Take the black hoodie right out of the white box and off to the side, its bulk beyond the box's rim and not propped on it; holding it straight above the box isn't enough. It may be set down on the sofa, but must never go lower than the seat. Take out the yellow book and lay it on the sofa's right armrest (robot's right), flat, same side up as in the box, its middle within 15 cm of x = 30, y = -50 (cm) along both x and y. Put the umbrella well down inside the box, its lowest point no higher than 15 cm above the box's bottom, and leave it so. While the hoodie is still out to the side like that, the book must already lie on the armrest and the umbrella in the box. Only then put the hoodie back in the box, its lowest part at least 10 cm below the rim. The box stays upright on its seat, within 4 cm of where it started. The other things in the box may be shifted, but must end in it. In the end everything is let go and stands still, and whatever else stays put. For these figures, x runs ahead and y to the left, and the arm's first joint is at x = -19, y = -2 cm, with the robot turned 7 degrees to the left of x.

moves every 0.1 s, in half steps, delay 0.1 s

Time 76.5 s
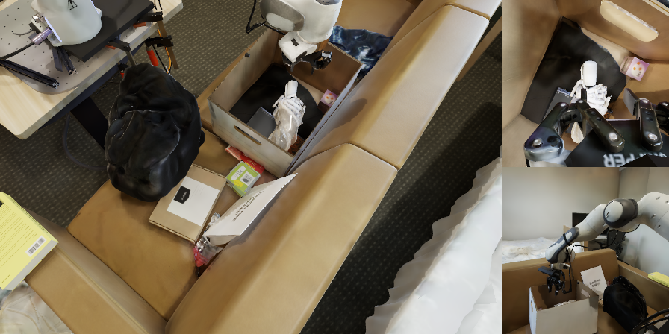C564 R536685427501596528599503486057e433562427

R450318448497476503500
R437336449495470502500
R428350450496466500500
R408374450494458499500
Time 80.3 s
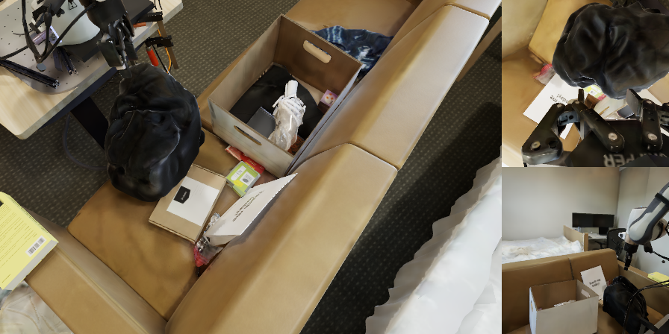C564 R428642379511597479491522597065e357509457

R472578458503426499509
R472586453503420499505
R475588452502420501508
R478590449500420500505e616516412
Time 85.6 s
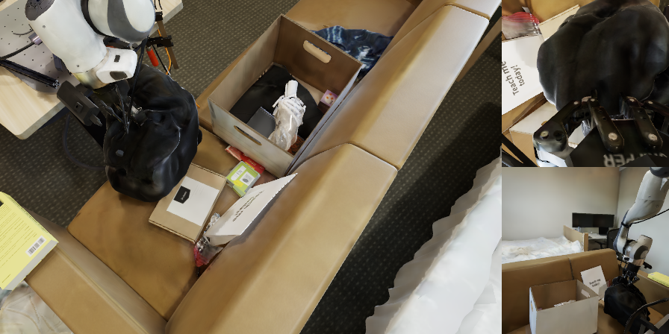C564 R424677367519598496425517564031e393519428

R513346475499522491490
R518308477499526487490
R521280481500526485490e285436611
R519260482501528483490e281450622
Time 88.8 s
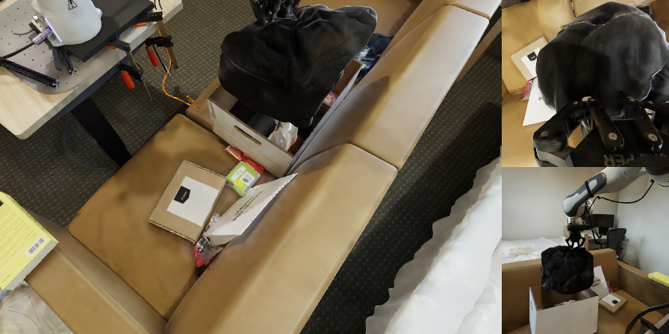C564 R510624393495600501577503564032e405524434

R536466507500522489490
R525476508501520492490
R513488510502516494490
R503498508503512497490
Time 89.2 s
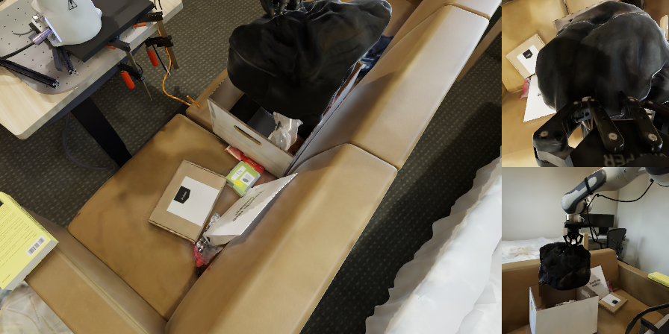C564 R515619394500600500581500558032e405524434

R497504503503506499490
R496504500
R494504499
R494504499
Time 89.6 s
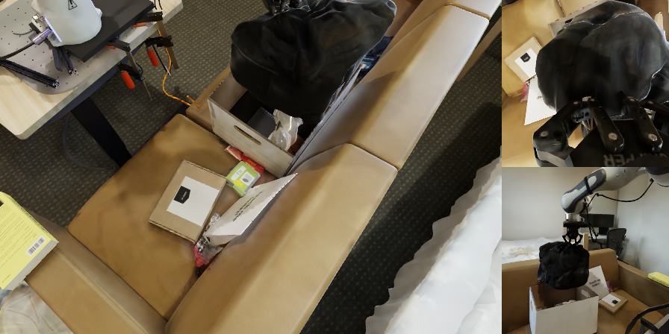C564 R515619394500600501583499556032e405524434

R494504499
R496502500
hold
hold
hold
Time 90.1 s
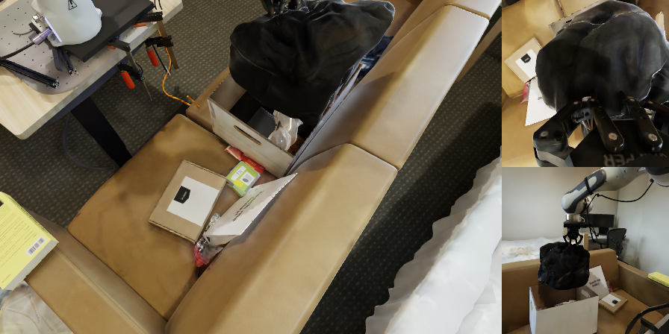C564 R515619394500600501583499556031e405524434

hold
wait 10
R499504502504502502490
R498508504506502501490
R497510507508504501490
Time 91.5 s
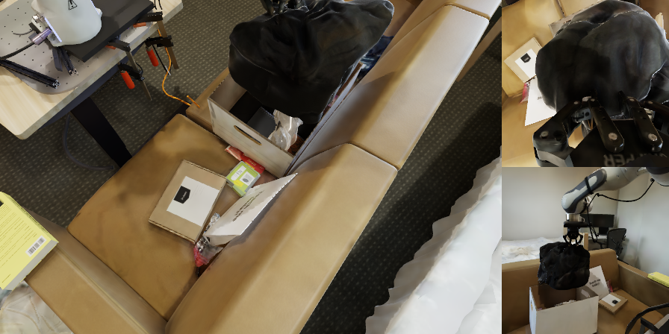C564 R514619394500600502583499556031e405524434

R495512507511504500490
R497514507511504500490
R497514507513502501490
R498518510510502502490
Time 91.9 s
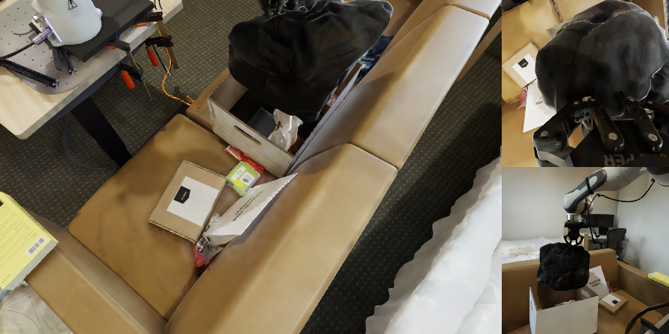C564 R514621395501600506584496554031e405524433

R500524511510502502490
R501544513507502503490
R502564516
R504580515
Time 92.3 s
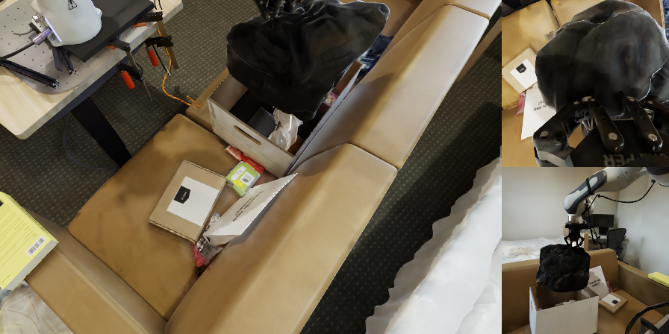C564 R512624397500600509584495553031e405524433

R506588518
R507588518
R507586518
R507584520
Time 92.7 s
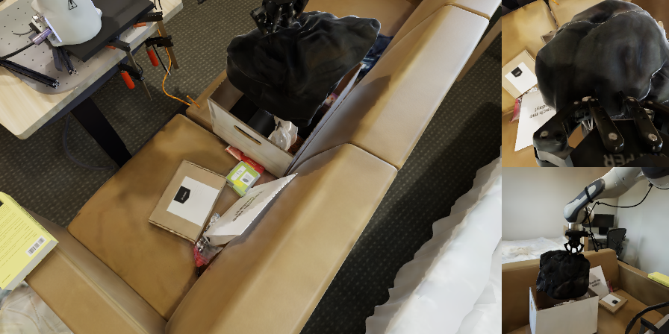C564 R512636398500599510584494553031e408526431

R506584522
R502584520
R500586522502502501490
R489582515505502498490
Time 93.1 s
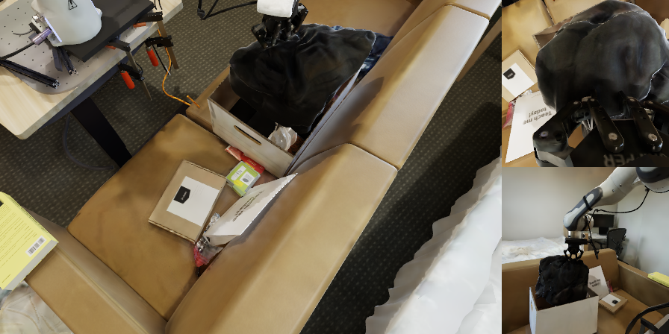C564 R513647400502599510584493553032e410529430

R483578508507502494490
R475568498510502491490
R468562489512502488490
R464558482514502487490
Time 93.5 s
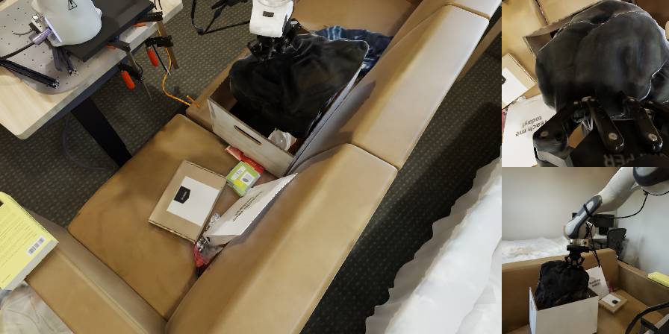C564 R510657400507599514585487552032e411530428

R463556484515502485490
R464556487515502485490
R463558489515502485490
R468556493513502486490
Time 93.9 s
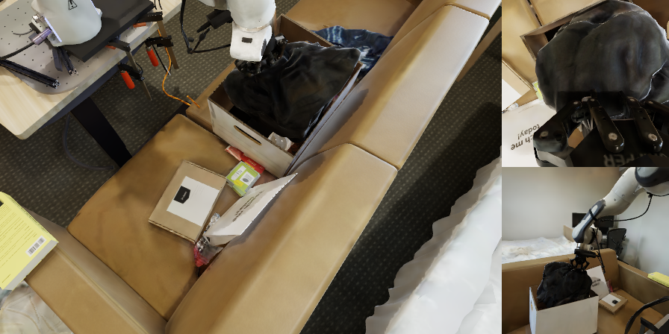C564 R504663397516597521584476549031e408530424

R474552495512500488490
R478548500510500491490
R480546500509500493490
R481546503509500493490e496522459
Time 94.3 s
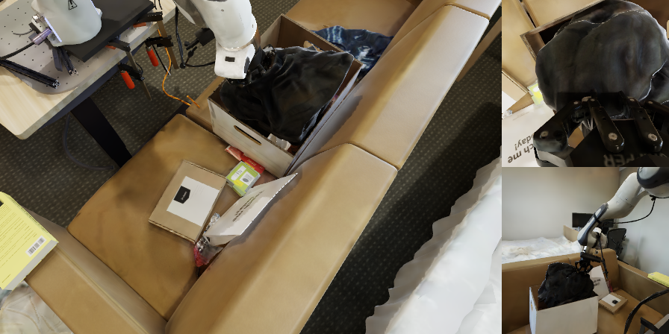C564 R501668395523594525583468546031e406531419

R480548502509500493490e495524456
R480548502509500493490
R481552505511500494490
R488546508509500495490
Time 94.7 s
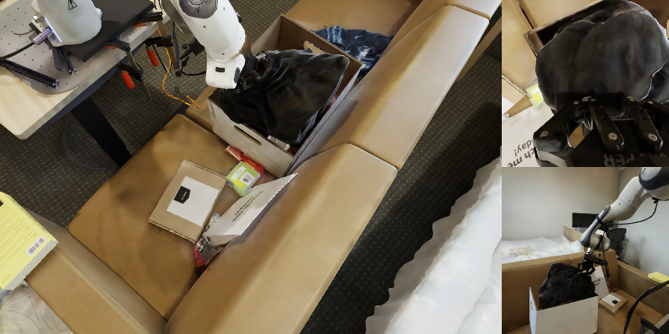C564 R498671393528592527581462544031e404532415

R495542513507500499490
R497538518506498502490
R498536519506496502490
R498536519506496502490
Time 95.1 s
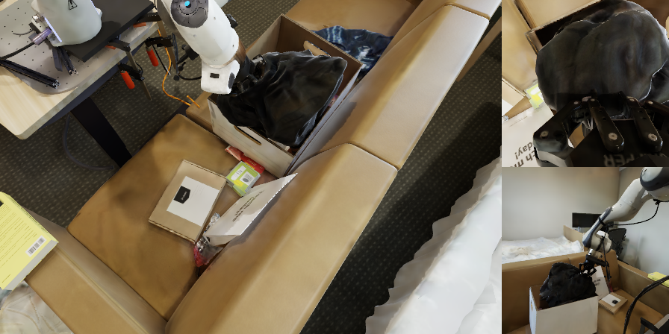C564 R497672392530591527581461543031e403533413

R498536519506496502490
R497534516506498502490
R498530514
R499530513
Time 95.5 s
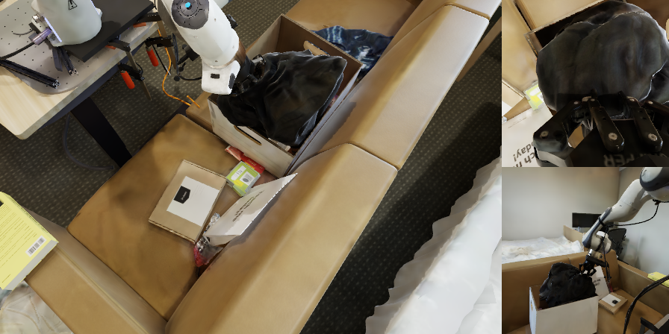C564 R497673393530591528581460543031e403533413

R499530513
R499530513503498503539
R499530513503498503539
R499530513503498503539
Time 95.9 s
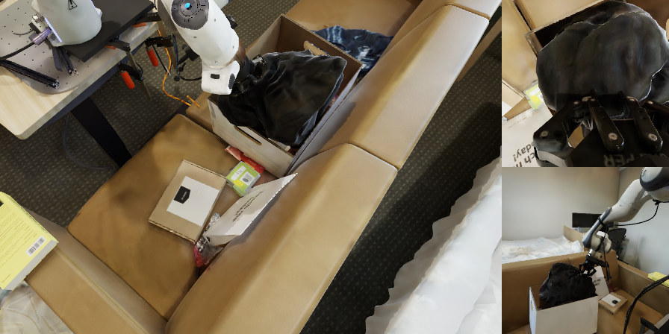C564 R497673393529591528581460543039e404533413

R501524509503500503530
R497518501501500503521
R492518494503502503512
R487518490
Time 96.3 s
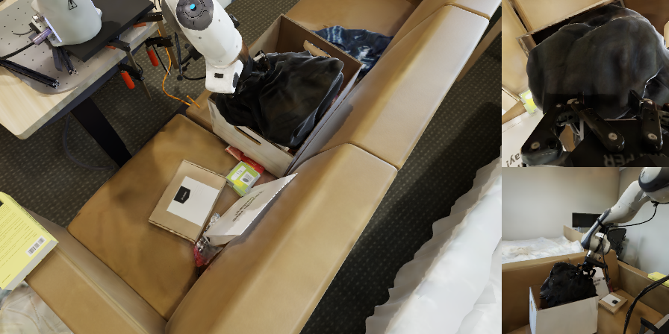C564 R499674396530591530580459544067e404534412

R486516487
R487516486
R487516486
R487514486
R487514486
R487514486
R487514486
R484502482
R479488478
R474474474
R469460470
R463432460
R455408453
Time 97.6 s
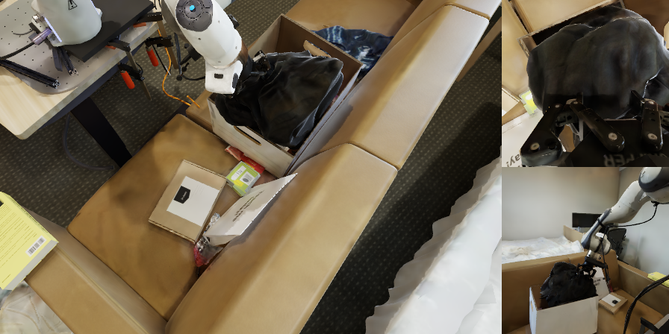C564 R498673396529591530580459544068e403533413

R448382448
R443370454
R450386470
R457404484
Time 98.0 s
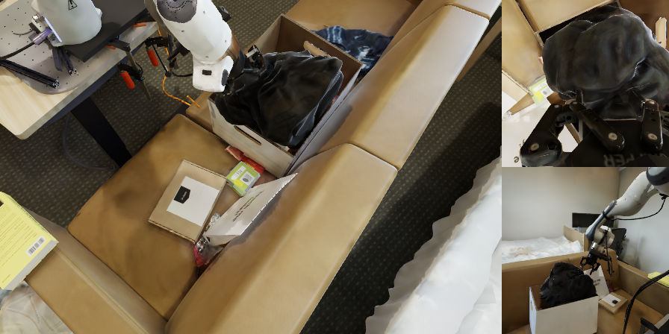C564 R493659387530590530581459543069e397527416

R467436497
R475462502
R479476504
R481482503
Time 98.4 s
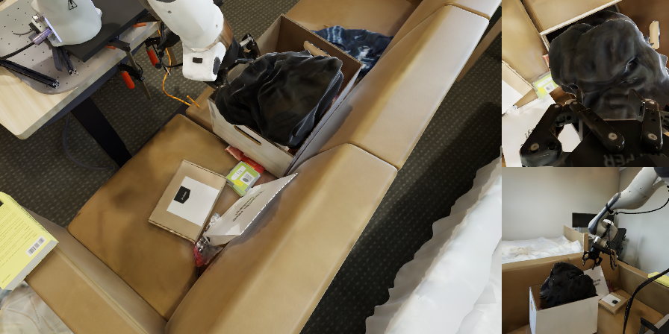C564 R491653386530591530580459543069e393523419

R484482502
R487480501
R487480499
R491484501
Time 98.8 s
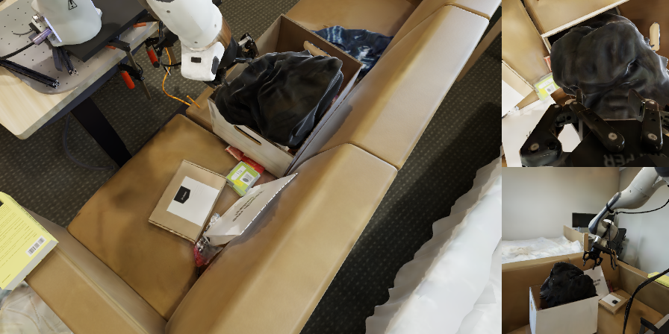C564 R490652386529591530581460543069e393523420

R495490502
R498498504
hold
R502506501
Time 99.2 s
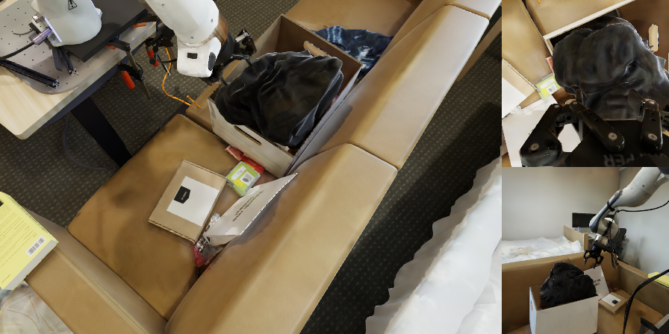C564 R489651386528591530581460543069e392522421

R504504500
R505504498
R505502498
R505502498
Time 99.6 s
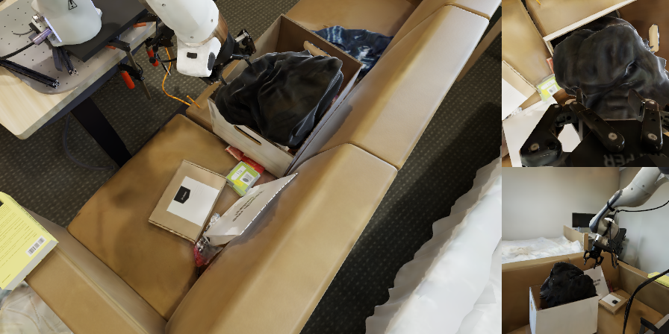C564 R489651387528591530581461543069e392522421

R505502498
R503502497
R504502495
R504502495
R503502497
R505502498
R505502498
R505502498
R505502498
R503502497
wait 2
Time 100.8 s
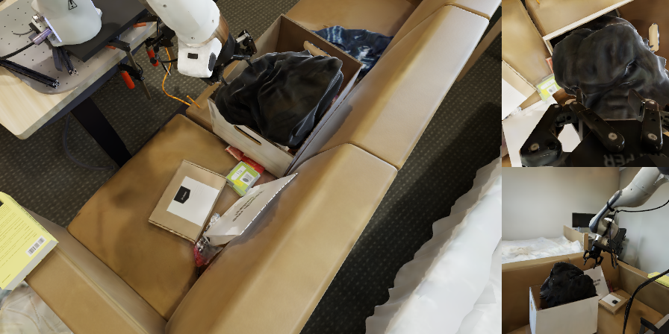C564 R489651386528591530581460542069e392522421

hold
hold
hold
hold
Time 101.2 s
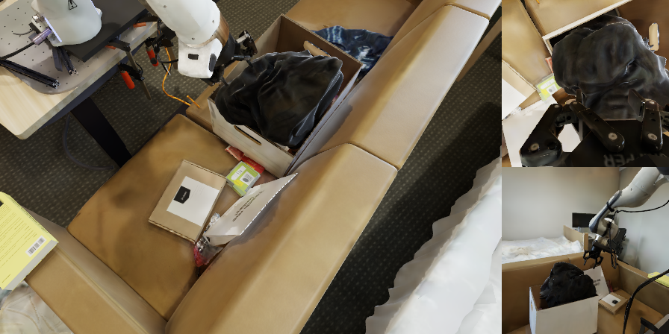C564 R489651386529591530581460542069e392522421

hold
hold
hold
hold
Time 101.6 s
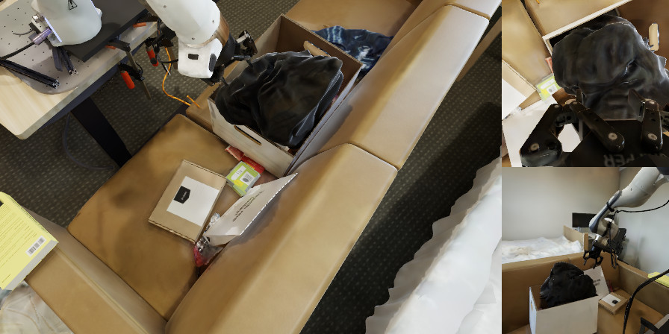C564 R489651386529591530581460542069e392522421

hold
hold
hold
hold
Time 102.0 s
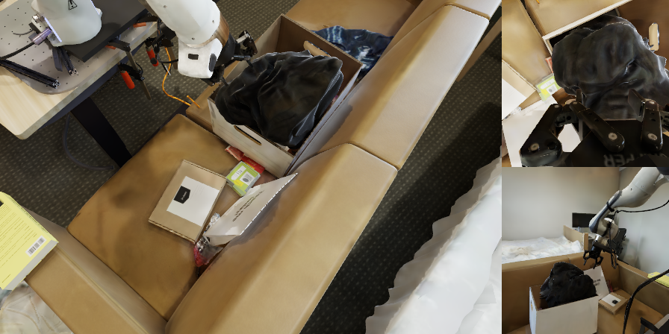C564 R489651386529591530581460542069e392522421

done
